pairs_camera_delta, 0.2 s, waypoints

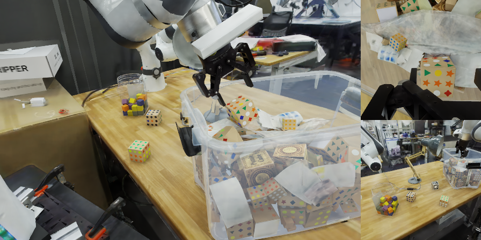R 139 -63 538, 51 76 41, -82 57 -3, 78. Camera 490, -7 -88 -48

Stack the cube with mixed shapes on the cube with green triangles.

position x=+18 y=+22 z=+10 rotation rx=-0.5 ry=+0.8 rz=+0.3 grip=+1
